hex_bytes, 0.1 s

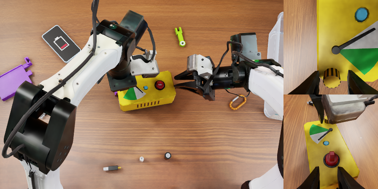R 109 791 295, -90 42 6, 7 -1 100, 20. L -45 823 306, 1 100 -1, 27 -1 -96, 30. Camera 906, 1 95 31, 100 -1 0

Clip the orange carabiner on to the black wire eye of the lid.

800800800800800800CA68147E478D81F81F801AFA
